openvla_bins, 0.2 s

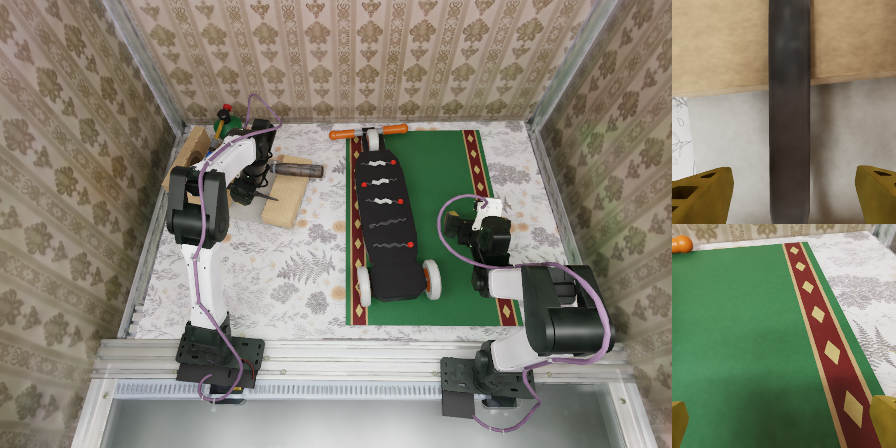R 355 -17 980, 12 -57 81, 99 10 -8, 93. L -251 -100 1075, -33 32 89, 31 -85 42, 62. Camera 938, -3 -49 -87

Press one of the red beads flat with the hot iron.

128 128 128 128 128 128 255 146 112 118 143 142 116 181
